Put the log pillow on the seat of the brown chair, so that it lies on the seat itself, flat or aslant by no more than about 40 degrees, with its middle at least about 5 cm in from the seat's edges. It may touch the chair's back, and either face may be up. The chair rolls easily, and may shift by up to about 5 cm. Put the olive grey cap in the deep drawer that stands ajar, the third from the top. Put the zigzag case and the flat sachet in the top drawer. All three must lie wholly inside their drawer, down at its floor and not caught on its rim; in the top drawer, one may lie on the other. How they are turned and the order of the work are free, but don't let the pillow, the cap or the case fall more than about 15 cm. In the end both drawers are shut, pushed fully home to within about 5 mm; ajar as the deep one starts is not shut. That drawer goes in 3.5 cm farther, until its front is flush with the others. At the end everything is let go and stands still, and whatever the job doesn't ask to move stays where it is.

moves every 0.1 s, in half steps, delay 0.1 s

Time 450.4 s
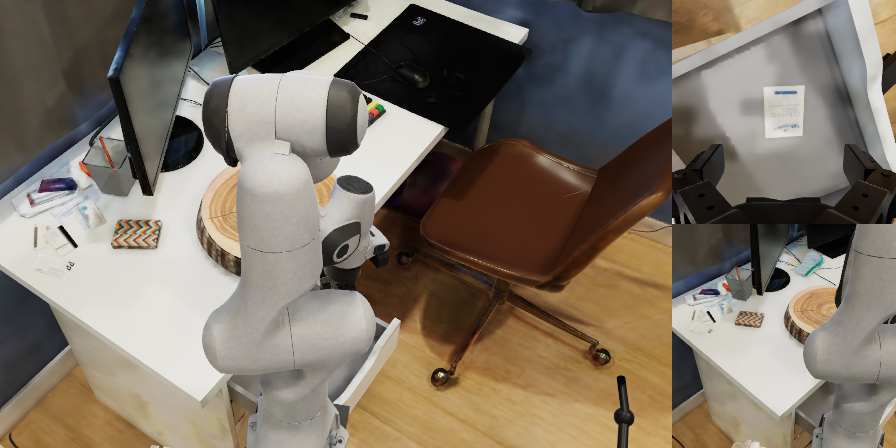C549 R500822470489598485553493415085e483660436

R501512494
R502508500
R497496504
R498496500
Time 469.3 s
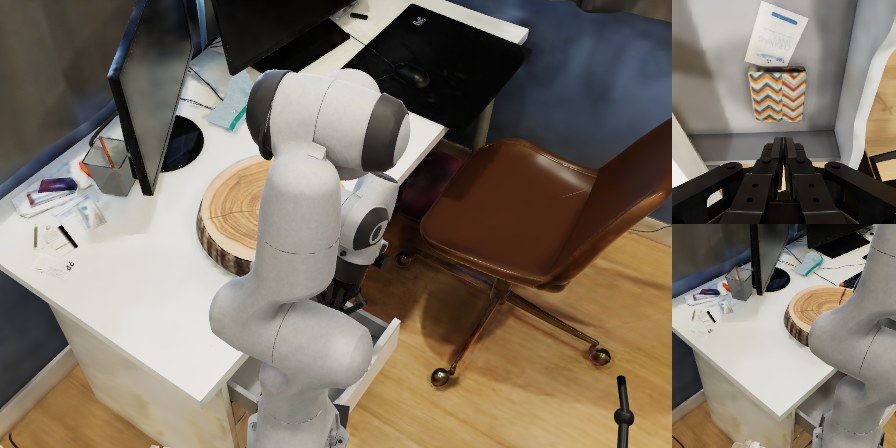C549 R496820459469586458580499440002e497661435

hold
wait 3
Re500500500
R504502499501500504499e504502503
R509504495501500508499e511506506
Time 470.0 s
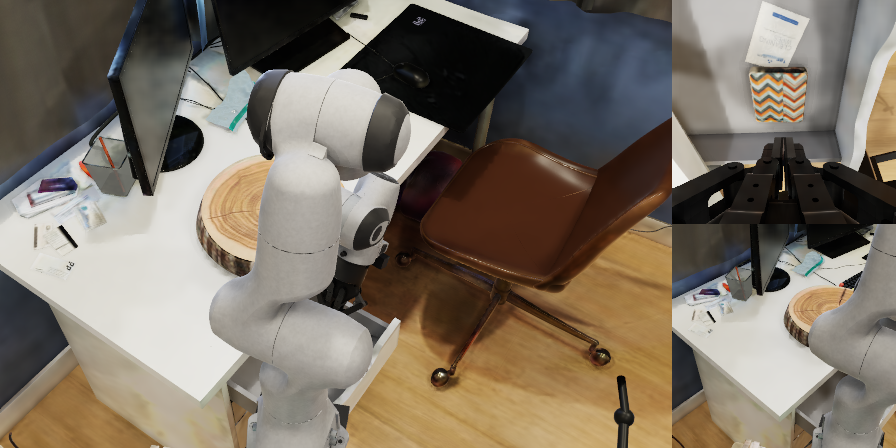C549 R496821460468585459580501440002e498662436

R517506493500502512499e519510509
R521508493501502516499e522512512
R525508494505502521499e526514514
R526510492506502523499e530516515
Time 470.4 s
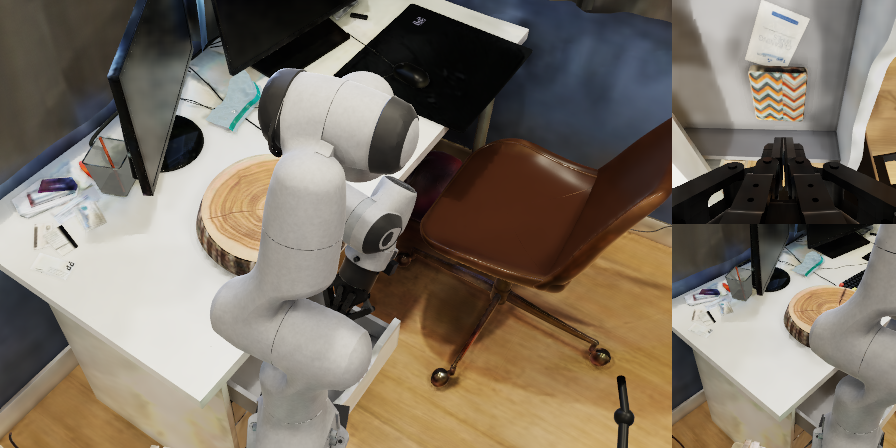C549 R500822458459582461579511440002e502664438

R530510491508504524499e534518514
R534510491512504526499e537520512
R536510490516504527499e537522512
R540512490518506525499e538524512
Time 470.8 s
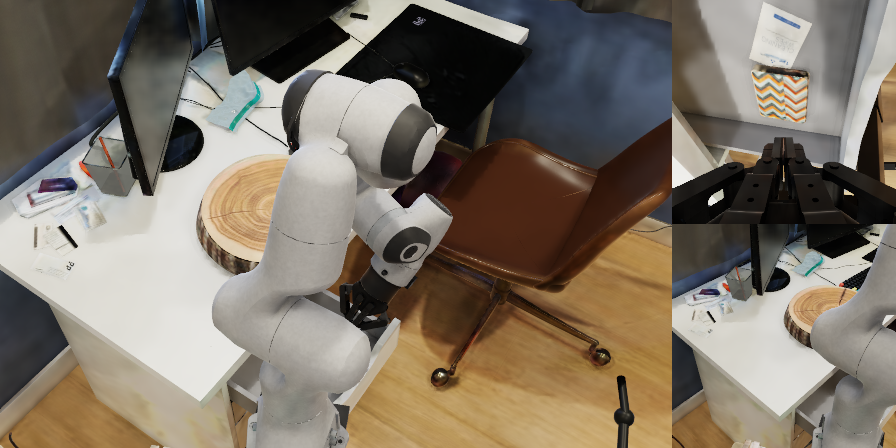C549 R505824456445577467575527439002e508667440

R542514491522508524499e541524511
R542514491525508522499e541526509
R544514489527508519499e542526505
R546512489528506515499e538526502
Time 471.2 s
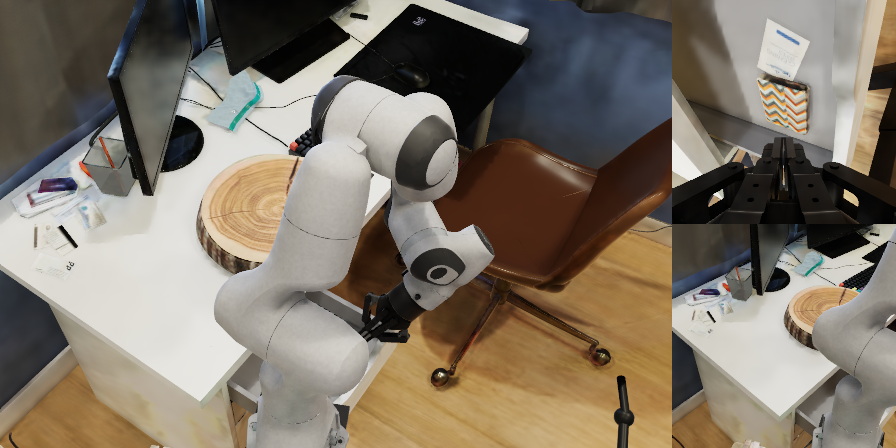C549 R515828454431570485564551443002e518673442

R546512489528508513499e536526502
R549512488529508511499e536526502
R547512487529506507499e535526500
R545510487526506504499e529522499
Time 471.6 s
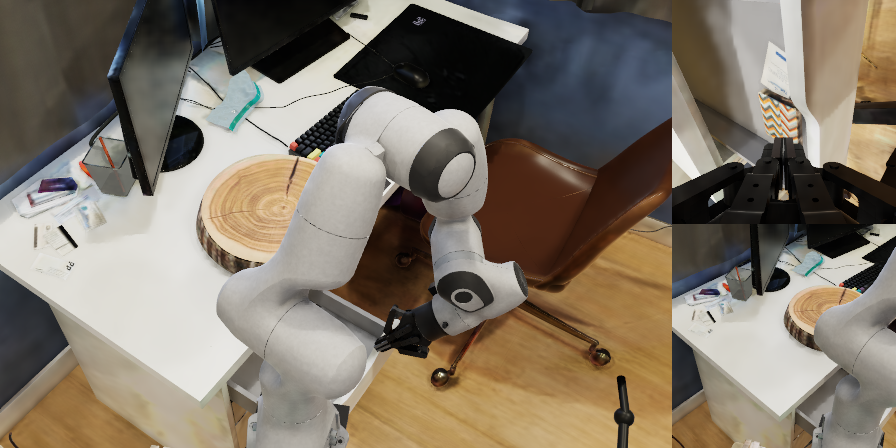C549 R525831451425567504557567452002e526678441

R538508490524506502499e525518498
R534508489520504499499e520518499
R528506490516504499499e516514499
R521502493512502500499e511510498
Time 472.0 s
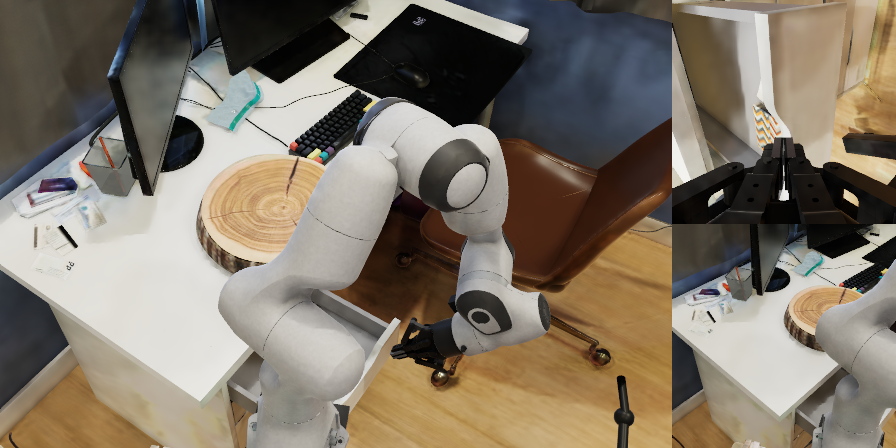C549 R532832449426565516556573461002e531682441

R512500498508502501499e506506501
R504500499e502504500
hold
hold
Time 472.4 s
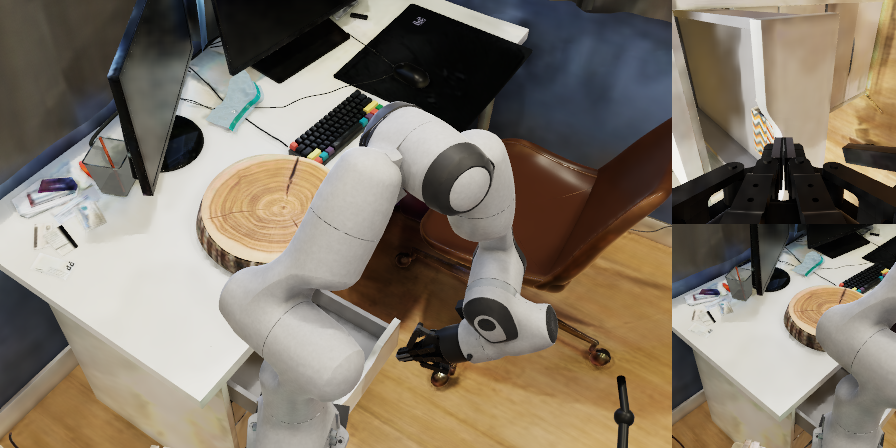C549 R534833448426564519555575463002e532683441

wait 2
R498526502503500505499
R498554502507500509499
R498578500510500514499
R502576500510500516499
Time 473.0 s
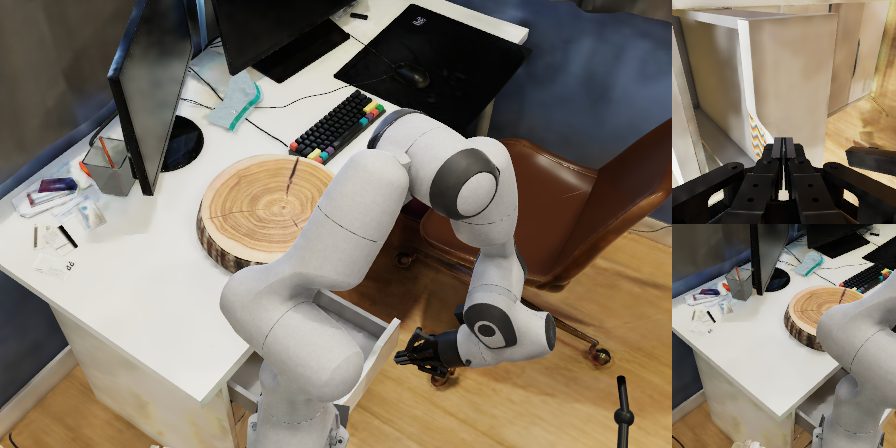C549 R533839448423561520552578465002e536689442

R496556512507500509499
R487546518
R477528518
R477512515
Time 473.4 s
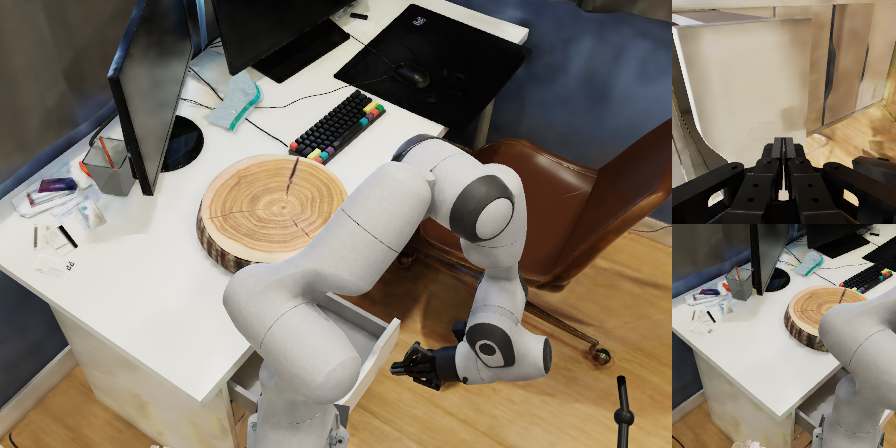C549 R530851451420555522547582468002e543702445

R484500512
R484498510
R484500512
R482502511
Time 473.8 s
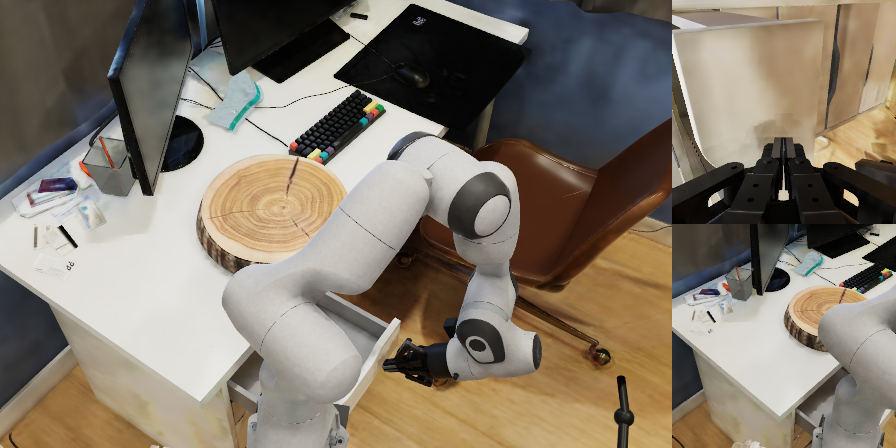C549 R527851453420555523547582468002e542702446

R482502511
R480500513
R473500516
R470500519
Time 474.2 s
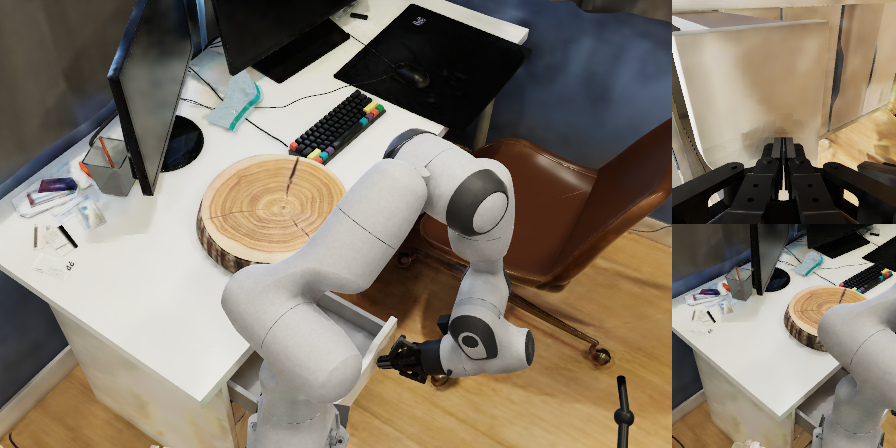C549 R524851455420555523548582468002e541702447

R464500524
R457500527
R450500534
R443500537
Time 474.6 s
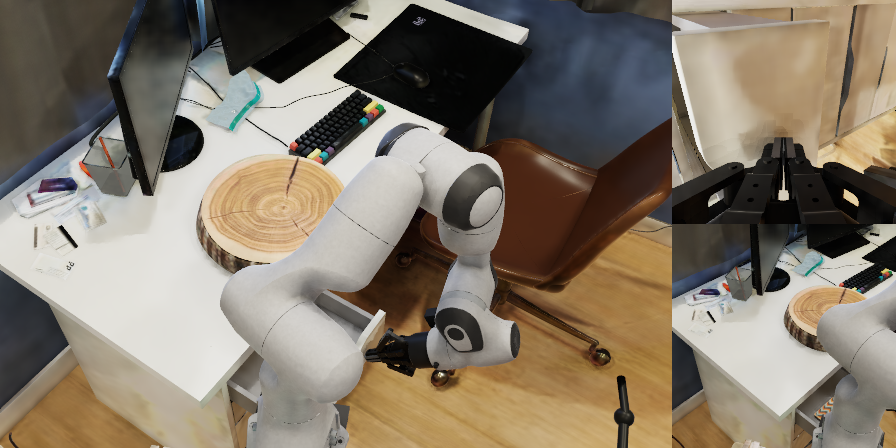C549 R516851460420555523548582468002e538700450

R441500539
R443500539
R445500538
R445502538
